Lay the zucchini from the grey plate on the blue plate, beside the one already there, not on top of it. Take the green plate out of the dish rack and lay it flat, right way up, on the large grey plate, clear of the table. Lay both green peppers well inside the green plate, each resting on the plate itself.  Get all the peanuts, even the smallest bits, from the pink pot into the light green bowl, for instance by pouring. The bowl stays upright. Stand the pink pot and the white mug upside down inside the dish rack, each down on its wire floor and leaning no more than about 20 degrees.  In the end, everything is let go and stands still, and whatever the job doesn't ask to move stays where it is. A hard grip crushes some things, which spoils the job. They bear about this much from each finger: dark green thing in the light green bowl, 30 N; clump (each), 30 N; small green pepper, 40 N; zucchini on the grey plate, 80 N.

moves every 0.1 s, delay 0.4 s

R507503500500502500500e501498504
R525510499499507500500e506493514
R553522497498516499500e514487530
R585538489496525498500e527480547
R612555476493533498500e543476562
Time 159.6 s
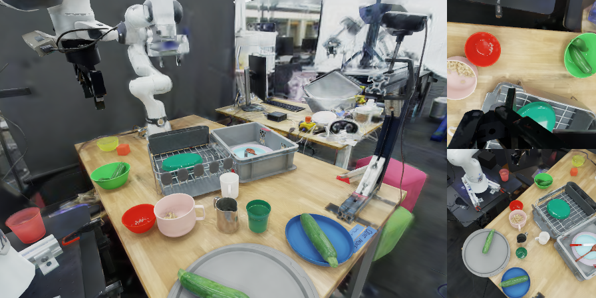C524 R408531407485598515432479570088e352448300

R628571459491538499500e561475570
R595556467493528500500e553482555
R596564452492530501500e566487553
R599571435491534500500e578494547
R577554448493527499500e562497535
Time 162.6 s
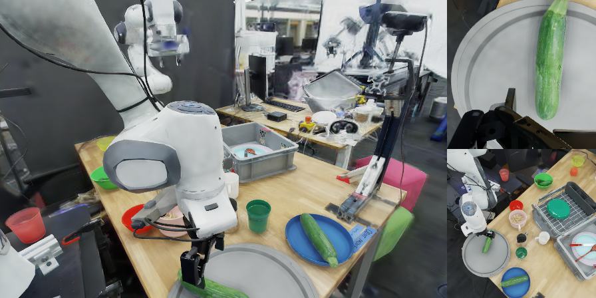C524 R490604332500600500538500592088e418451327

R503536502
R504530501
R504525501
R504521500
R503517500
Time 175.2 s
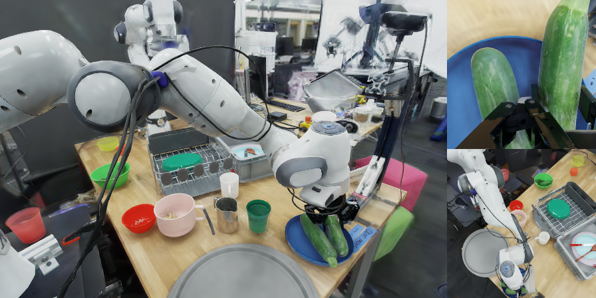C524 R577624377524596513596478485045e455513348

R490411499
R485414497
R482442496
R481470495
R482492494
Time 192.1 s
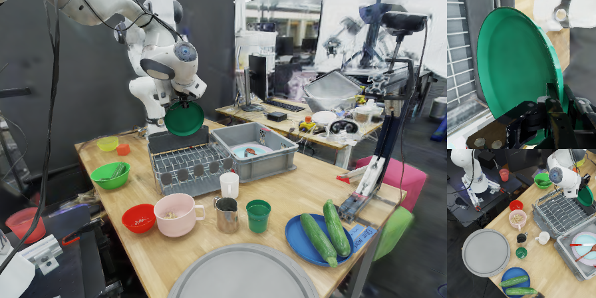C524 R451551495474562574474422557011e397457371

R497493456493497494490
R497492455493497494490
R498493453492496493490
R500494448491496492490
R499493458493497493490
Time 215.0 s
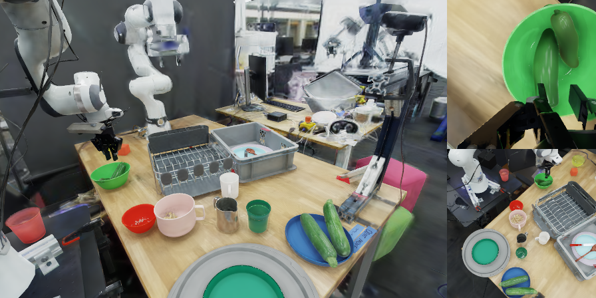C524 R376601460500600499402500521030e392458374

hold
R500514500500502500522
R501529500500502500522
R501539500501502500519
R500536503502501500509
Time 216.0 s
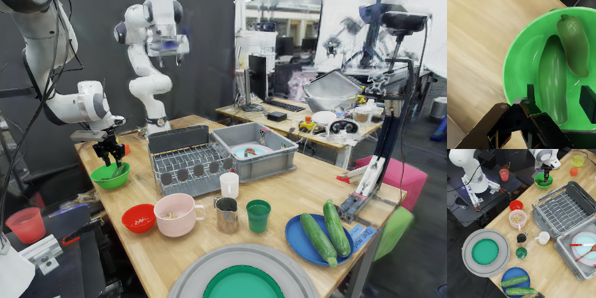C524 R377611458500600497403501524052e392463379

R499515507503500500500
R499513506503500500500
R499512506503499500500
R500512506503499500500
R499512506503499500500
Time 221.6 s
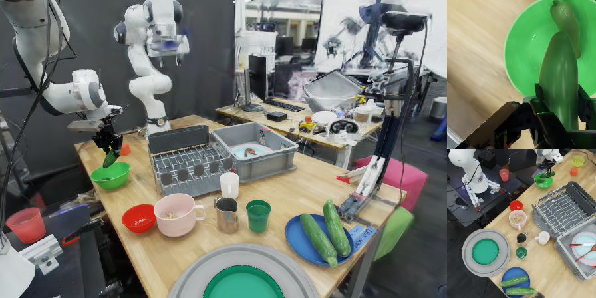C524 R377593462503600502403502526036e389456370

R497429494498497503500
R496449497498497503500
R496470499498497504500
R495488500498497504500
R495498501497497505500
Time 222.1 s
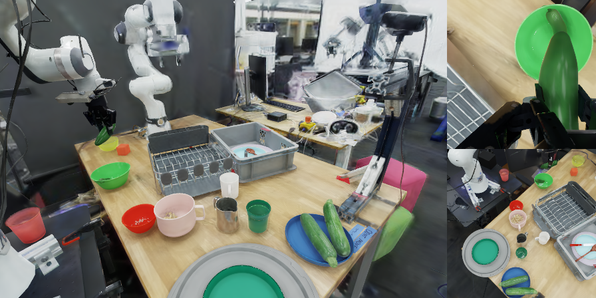C524 R378567460503600501404503526036e384447356

R495501502497497505500
R495501503498497505500
R495500504498497505500
R496500505499498503500
R497500505
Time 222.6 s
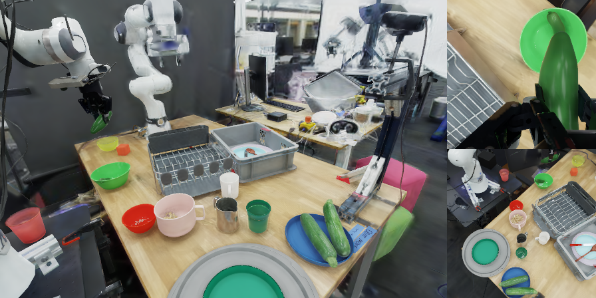C524 R378559459504600501403504526036e381444350

R498500504
hold
hold
hold
hold
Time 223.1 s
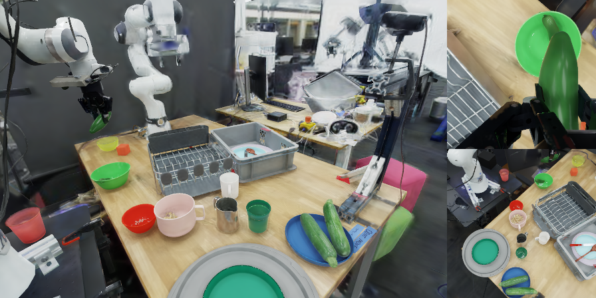C524 R377559460500600500403500523036e382445351

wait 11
R508501498500502500500e501500500
R527506498499508502500e507501502
R556513495498517504500e516503505
R590522489497527506500e528506508
R619532479496537509500e540509510
R642542465495545512500e552513511
R602535473497535510500e542512510
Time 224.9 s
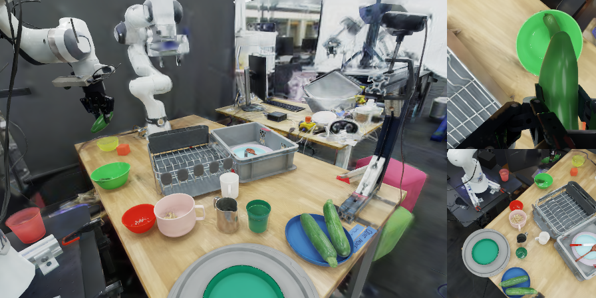C524 R383560460499600499404500528036e385445352

R609540460497539510500e549515506
R618543444498546511500e555518499
R590533457499537508500e544515499
R608541433499543509500e553518491
R614548408499550510500e559522481
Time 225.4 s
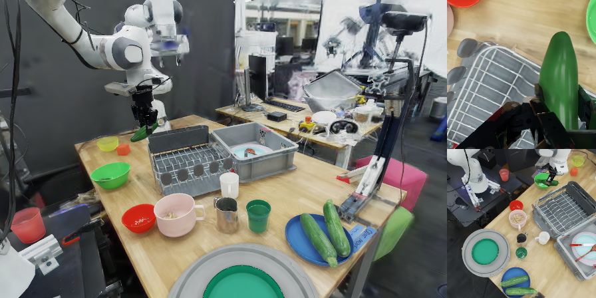C524 R430571446488599496428494569036e398448351

R585539429500540508500e547518485
R591546403500545509500e552522474
R585550383500550509500e552525465
R562540412500539506500e540520472
R558544391499543507500e540523463
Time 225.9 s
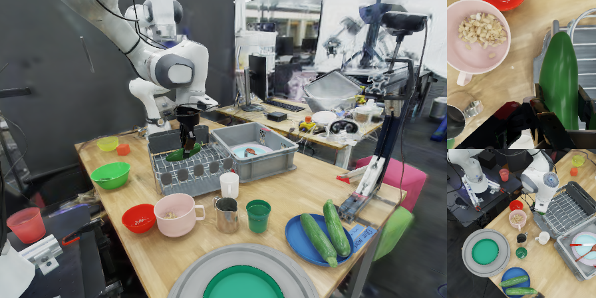C524 R472584414475597502476492597036e414452346

R547546381499546507500e538524457
R534536413499535505500e528520468
R527539401499536506500e527522461
R518539401499537506500e524522460
R511539400499537506500e520522458
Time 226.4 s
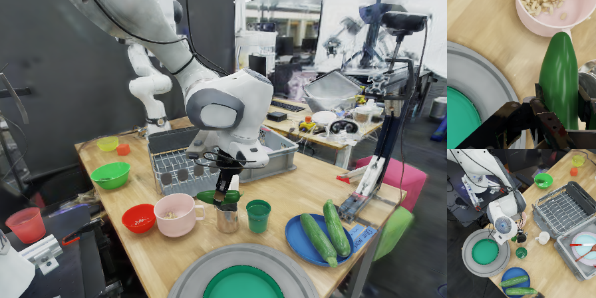C524 R496597370470594516531494595036e428458333

R506536410499533505500e517520461
R504528438499524503500e513517472
R505519471499515501500e509512486
R507513495499508500500
R508509506498505500500
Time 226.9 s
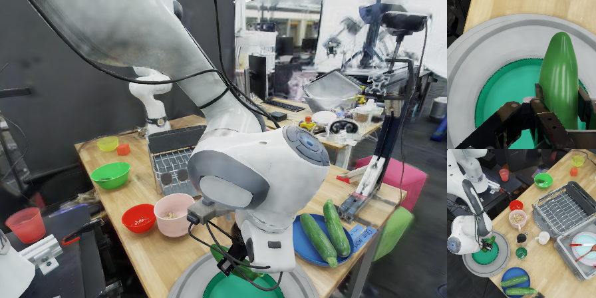C524 R501608328472592528569499573036e434463319

R508508506498503500500
R507509504498503499500
R506509502498503499500
R504509501
R502507500
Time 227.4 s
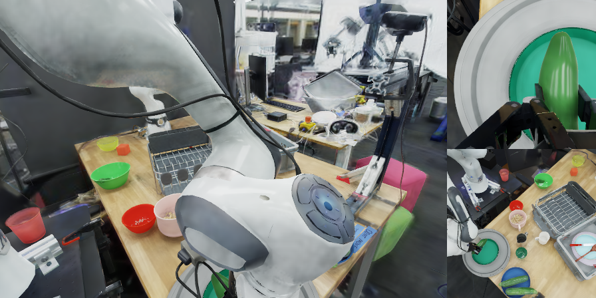C524 R501611321473591531576500566036e436466313

R502504500
hold
hold
hold
hold
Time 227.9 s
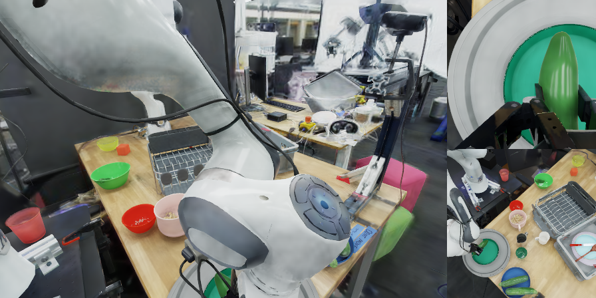C524 R502613321475592530577500564036e437466313

hold
hold
R498499499
R498499499
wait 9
R499509501
R499516501
R500522501
R502525501
R503525501
R504523501
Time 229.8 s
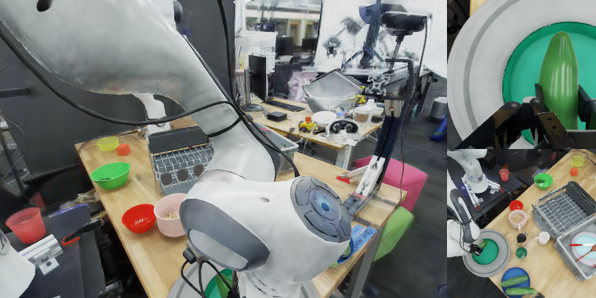C524 R502614321475592530577501563036e438467313

R506520501
R507518500
R508517500
R509516500
R509514501
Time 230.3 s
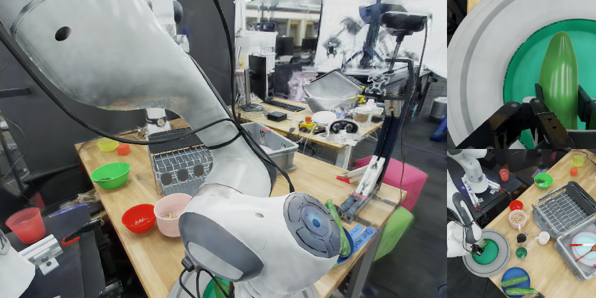C524 R500620322474592530578501563036e440470313

R509512501
R509510501
R509508500
R509508500
R508507500
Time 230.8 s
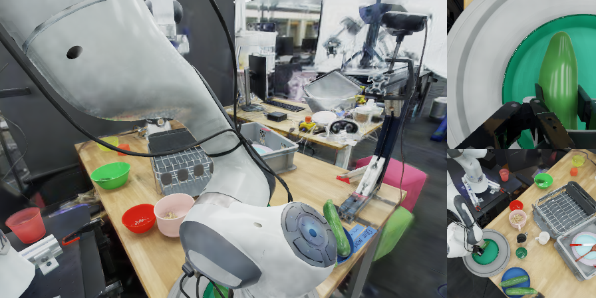C524 R500623322474592530578502563036e441472313

R507507500
R504506501
R503503501
hold
hold
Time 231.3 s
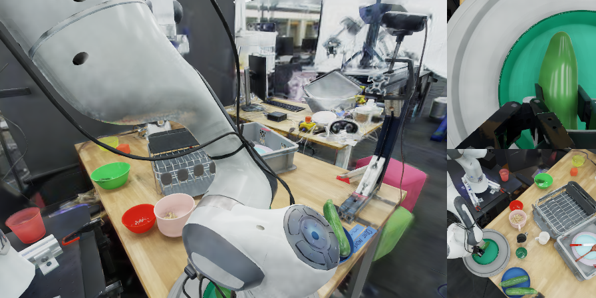C524 R501624322475592530578501563036e442473313

hold
hold
hold
hold
R499500500501500501510
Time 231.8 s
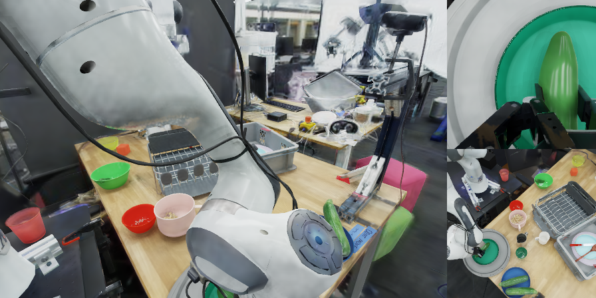C524 R503625322475592530577500564036e443474312

R499500500501500501510
R499500500500500501508
hold
R498499499
R499498499
R499498499
R498498499
R498499499
R498499499
R498475499
R499451499
R486438507501496500500
R471432515500492500500
R457445522500489501500
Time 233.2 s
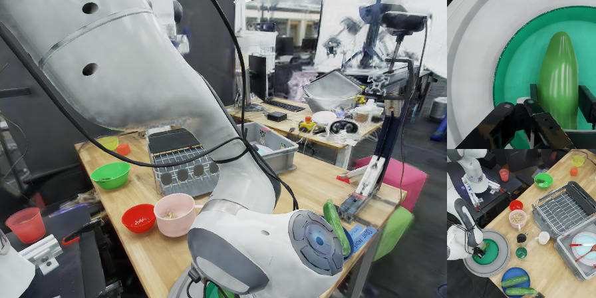C524 R502625322474592531577500564046e442472313

R448461526500486501500
R446473526500484501500
R457484517499487501500
R459488518499486501500
R460490521499484500500
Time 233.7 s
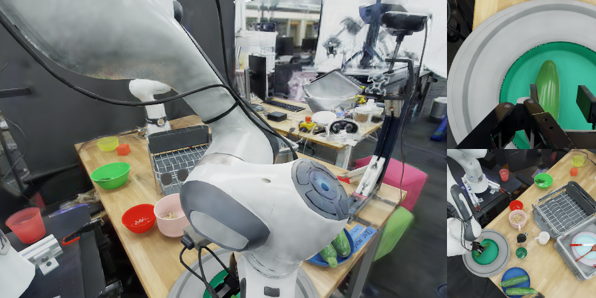C524 R497606328471590532572499569046e434463315

R457491526500482500500
R466492519499486500500
R466493520499485500500
R466494522499483500500
R463495525500481500500
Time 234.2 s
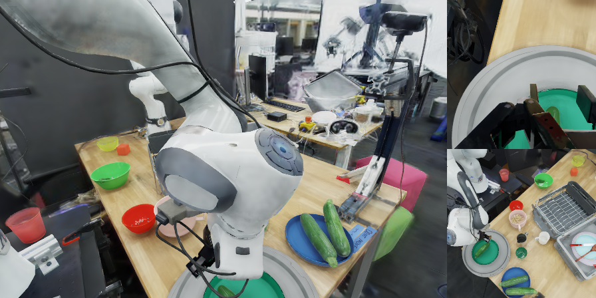C524 R484602338464589529560498580046e427457319

R461495529500480500500
R460495530500480500500
R461495528500480500500
R461495527500480500500
R461495526501479500500
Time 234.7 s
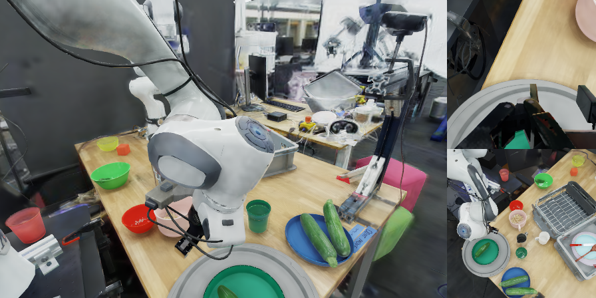C524 R473602349457587524544497590046e424454323

R462495525501480500500
R463496526501480500500
R463496526500479500500
R464496525500479500500
R464496525500479500500
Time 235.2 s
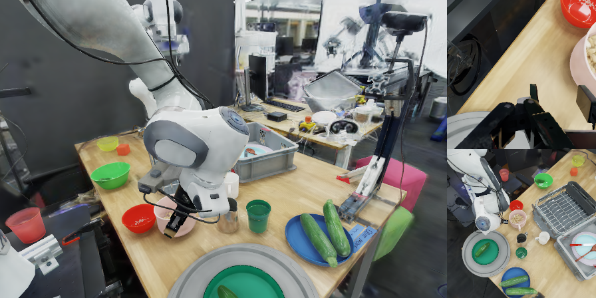C524 R462602362451585517525495597046e422453328

R464497525501479500500
R465497524501480500500
R465498525501480500500
R465498525501479499500
R466499525501480499500
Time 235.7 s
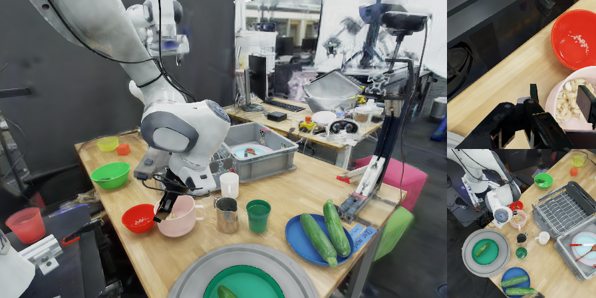C524 R448601376445583507499491600046e420452334

R466500526501479500500
R466501526501479500500
R468502526501480501500
R469503528502480501500
R470503530502480501500
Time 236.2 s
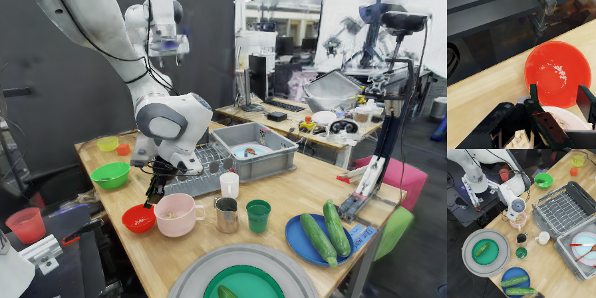C524 R436600389444583497477488597046e418452339

R472503530502480501500
R472503532502480502500
R471503533502479502500
R472504532502480502500
R471504533502480502500
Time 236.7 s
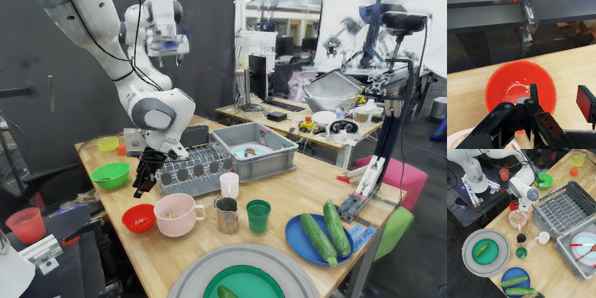C524 R423600401444582486456485588046e418454345

R471504534502480502500
R472504533502480501500
R472504534502480501500
R471504535502480501500
R471505534502480502500
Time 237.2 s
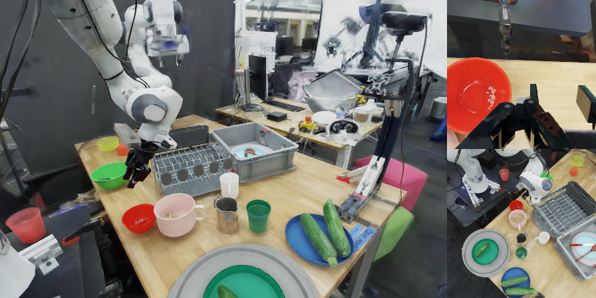C524 R411599413446581476437480575046e419457352

R471505535502480502500
R471505536502480502500
R471506535502480502500
R471506537502480501500
R471508538502480501500
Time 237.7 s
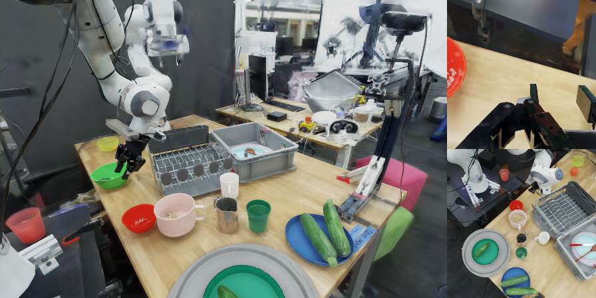C524 R400599425451581468423477560046e420462360

R471508539503480502500
R472510540502481502500
R473513541502481502500
R475514541502482501500
R480514533502486501500
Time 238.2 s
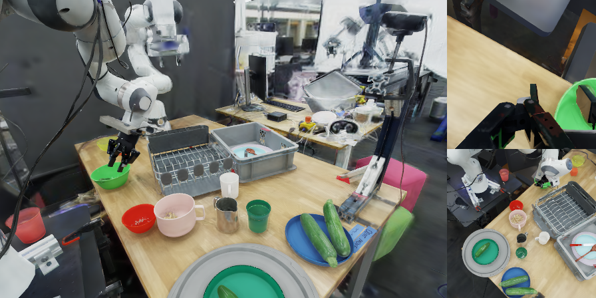C524 R388599439458581459412473538046e419470372

R484515530501488500500
R488514526501489500500
R491514524501490500500
R492513521501491499500
R493512518501492499500
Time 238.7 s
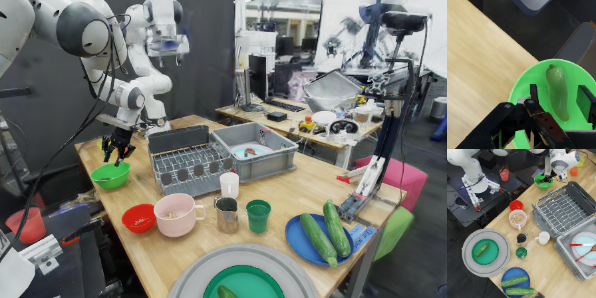C524 R378601451463581455407469521046e417480382

R494511515501492499500
R494510514501493498500
R495510513501493498500
R495510512501493498500
R495509511501493498500
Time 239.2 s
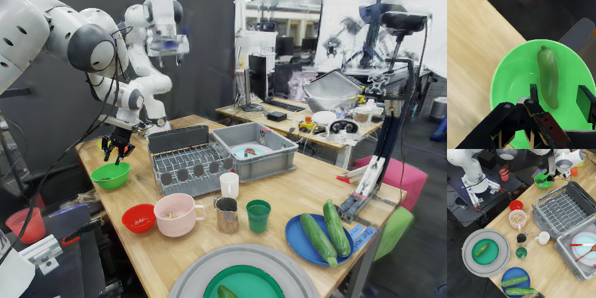C524 R375603458465581453407467514046e415487388

R496509509501494498500
R497508507500495498500
R498507505500496497500
R499506504501496497500
R499506503501496497500
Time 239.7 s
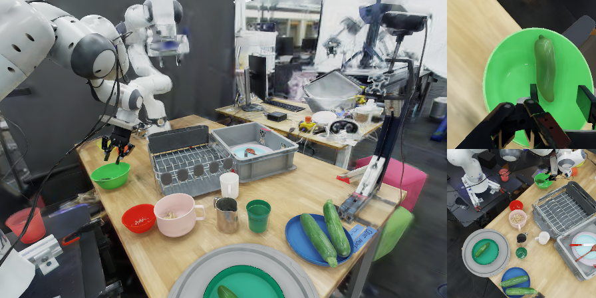C524 R373605461466581452406467510046e413490390

R499506502501496497500
R499505502501497498500
R499504502
R500502502
hold
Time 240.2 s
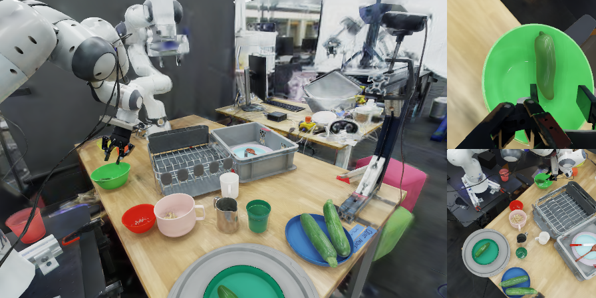C524 R373606462468581451406468509046e412491392

hold
hold
hold
hold
hold
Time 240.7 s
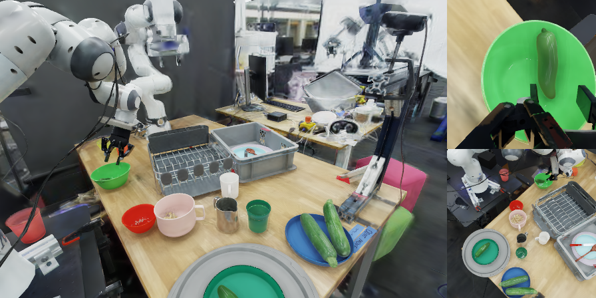C524 R373606462470582451405469506046e411491393

R494511491497498500500
R489521482495495499500
R486528476493493499500
R488522480494494499500
R490520482496496499500
R494515485498498499500
R497513486
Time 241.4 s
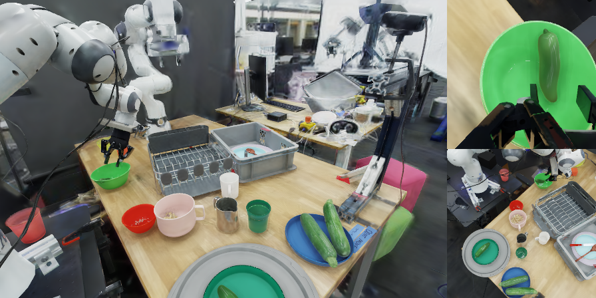C524 R371611459471580448405469505046e410493393

R497513487
R496512489
R496511490
R496510491
R497509491
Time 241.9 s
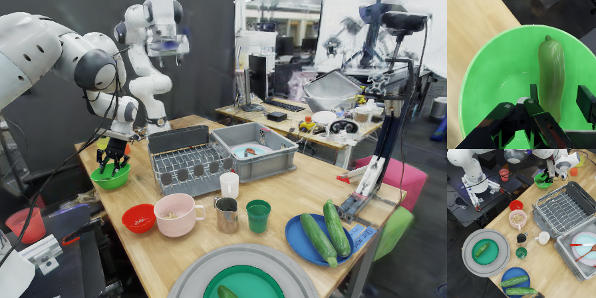C524 R368618454473578443405469503046e409497395

R497509491
R497508492
R497506494
R498504495
R499502496
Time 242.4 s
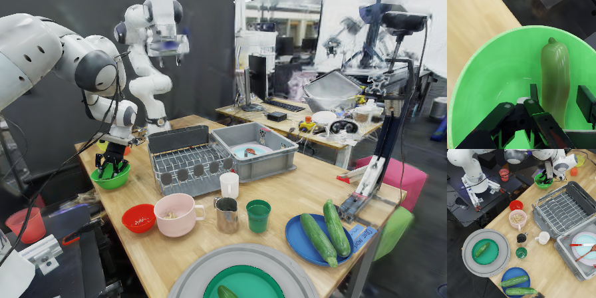C524 R367621451473578443405469502046e409498396

R499501497
R499501497
R499501497
R500500497
R501499497
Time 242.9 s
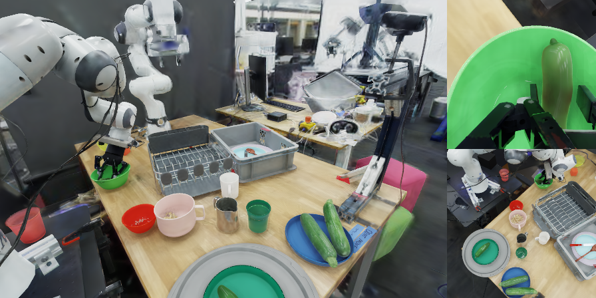C524 R367622451473578443405469502046e410498396

R501497498
R502496498
R502496499
R501497499
hold
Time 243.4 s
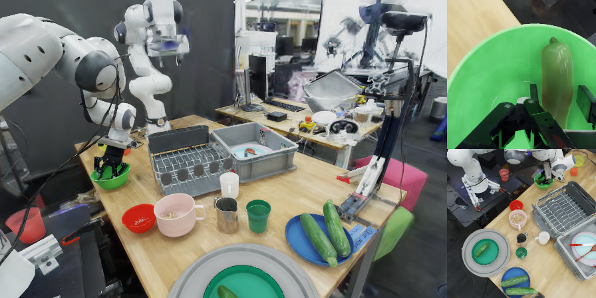C524 R366623450473578444405469502046e410498395

hold
hold
hold
hold
hold
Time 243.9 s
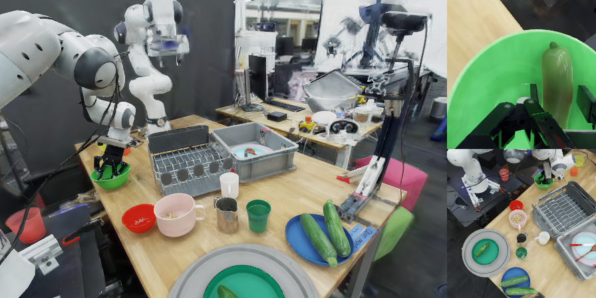C524 R367622450474579444405470502046e410496395

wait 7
R500501501500500500479
R500501501500500500479
R500501501500500500482
R500501501500500500493
hold
hold
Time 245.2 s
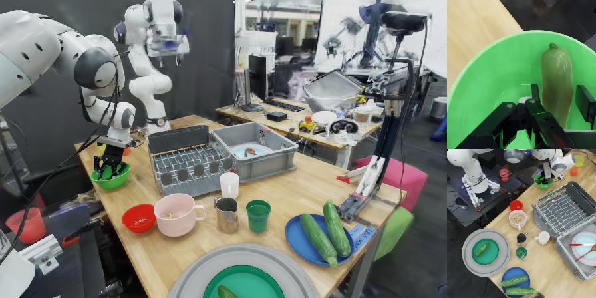C524 R367622450474579444405470502033e410496395

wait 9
R504485510
R508469519
R508452519
R506438513
R502429504
R499425497498499502500
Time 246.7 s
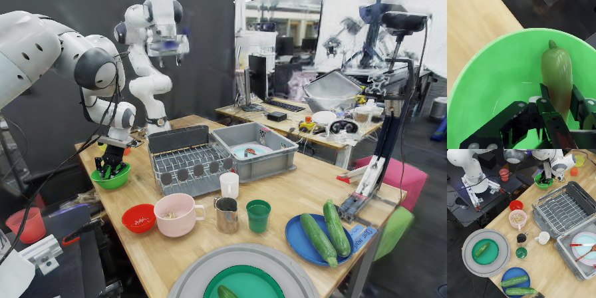C524 R368621452474580445404470503025e409495395

R498442492497500502500
R498462489497500502500
R498479487497500502500
R496489486497500503500
R496491486497500503500
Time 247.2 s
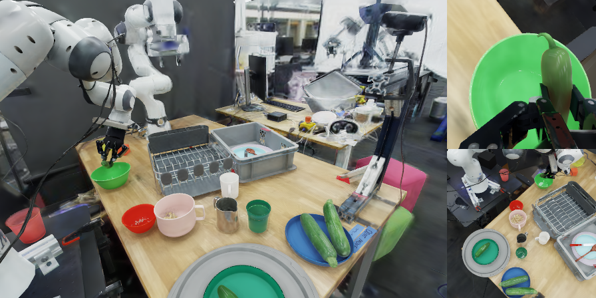C524 R370602459475581446404472502025e408490393

R496490487497500503500
R497490490498500502500
R499491493
R500493496
R500496498
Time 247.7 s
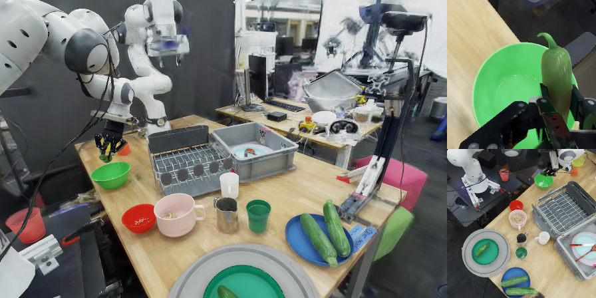C524 R370599457474579445404471502025e408487391

R500498499
hold
hold
R500502501
R501502502
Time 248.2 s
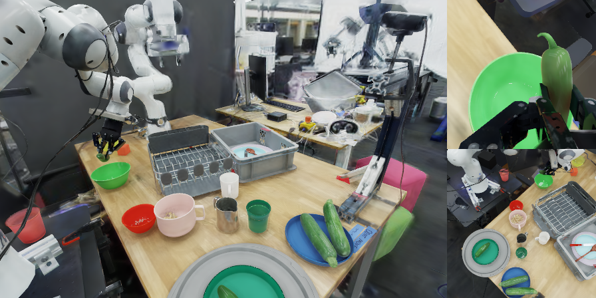C524 R369596455474579444405470503025e408485390

R500502502
R500502502
R500502502
R500502502
R500502502
R500502502
R500502502
R500502502
R500502502
R500502502
R511500492501499500500
R522499482503498500500
R532498473505497499500
R530496472505497498500
R532493468506496497500
R532491465506495496500
